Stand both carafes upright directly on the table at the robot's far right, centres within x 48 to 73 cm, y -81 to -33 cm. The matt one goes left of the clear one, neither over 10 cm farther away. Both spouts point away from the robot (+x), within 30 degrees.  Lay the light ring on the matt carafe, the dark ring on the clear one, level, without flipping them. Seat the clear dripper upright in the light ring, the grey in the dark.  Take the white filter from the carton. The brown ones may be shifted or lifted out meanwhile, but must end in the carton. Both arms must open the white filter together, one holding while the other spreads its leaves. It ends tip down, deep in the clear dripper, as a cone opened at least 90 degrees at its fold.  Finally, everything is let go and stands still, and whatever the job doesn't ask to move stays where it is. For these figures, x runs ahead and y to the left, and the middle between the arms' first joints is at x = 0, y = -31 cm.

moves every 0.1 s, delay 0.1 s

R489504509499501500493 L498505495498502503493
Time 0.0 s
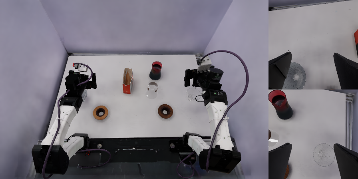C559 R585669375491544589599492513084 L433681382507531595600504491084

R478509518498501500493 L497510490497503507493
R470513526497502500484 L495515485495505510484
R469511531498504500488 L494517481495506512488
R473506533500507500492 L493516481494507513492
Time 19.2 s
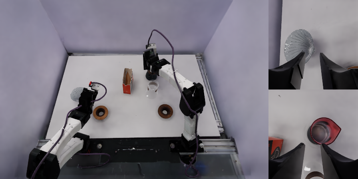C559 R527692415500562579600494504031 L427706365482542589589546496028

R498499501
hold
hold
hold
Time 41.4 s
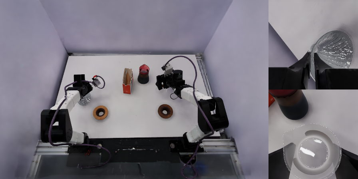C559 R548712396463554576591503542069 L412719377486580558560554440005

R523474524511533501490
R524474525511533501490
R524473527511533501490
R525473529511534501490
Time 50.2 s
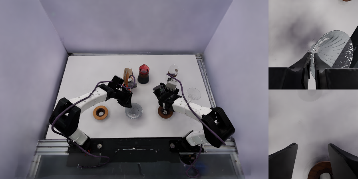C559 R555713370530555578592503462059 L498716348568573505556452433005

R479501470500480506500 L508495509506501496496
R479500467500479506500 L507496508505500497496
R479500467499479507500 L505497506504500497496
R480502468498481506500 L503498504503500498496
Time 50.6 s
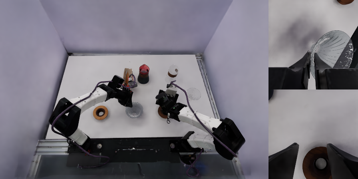C559 R551715359513556582598506480056 L500715350570571508555453430005

R482503469498482505495 L501500502
R484504472497484503495
R487507472497485502500
R489505476497487502500
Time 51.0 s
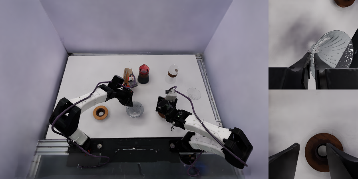C559 R547716350498557582600509496052 L501715350571570509554454430005

R491504480497490502500
R492504484497491502500
R492504486497492502500
R493504486498493502500
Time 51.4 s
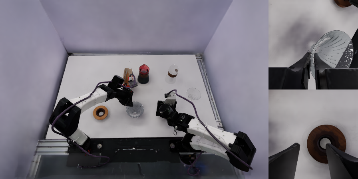C559 R546717346492559581600509503052 L501715350571570509554454430005

R492502487498493502500
R492502487498493502500
R493502488498494503500
R494502491499495502500
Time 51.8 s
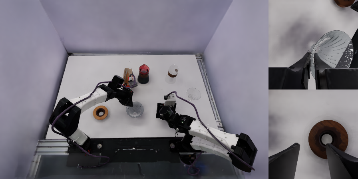C559 R545717343488559580599510508052 L501715350571570509554454430005

R495502493499496502500
R495501496499497502500
R495500497499498502500
R495500497499498502500
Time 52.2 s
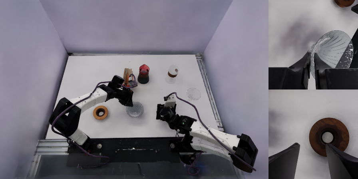C559 R545717342486560579599510510052 L501715350571570509554454430005

R495500497499498502500
R495499497499498503500
R497500498
R498500499
hold
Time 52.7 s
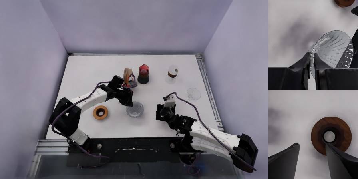C559 R544717341484560578599511512052 L501715350571570509554454430005

hold
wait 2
R502503507499503498500 L499505500
R503506514497506495500 L500512500
R503507520495508494500 L500517500
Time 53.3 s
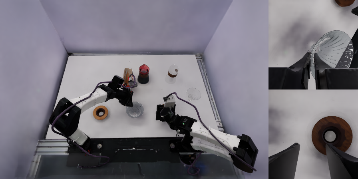C559 R545719341485562577599510511052 L500716349570571508554453430005

R502506525495509493500 L502518503
R497499526497507496500 L504512506
R494496525499506497500 L505508507
R493496520500503499500 L505505507
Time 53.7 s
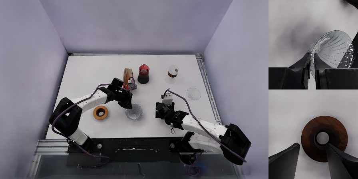C559 R547725346500570571600499501052 L499719348571570508554453430005

R492498515499502498500 L504505506
R494499512500501498500 L503506505501500500526
R493499511499500498500 L503506505500500500526
R494499510500500498500 L502506504500500501522
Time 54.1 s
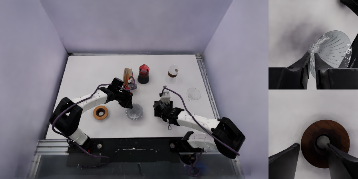C559 R547728347504573568600494500052 L500719349571570509554453430028

R494499510500500498500 L501505502
R493500510500500498500 L495491502504499498500
R493501511499500498500 L490478502507497496500
R493501511499500498500 L484467501510496494500
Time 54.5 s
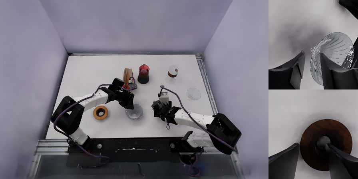C559 R547731347507576565600490500052 L500720349571570509554453430029

R494501511499500498500 L480458500513495492500
R494502510499500498500 L475464501513489494500
R496504508498500497500 L472475499511485496500
R498504505498499497500 L471492498508480500505
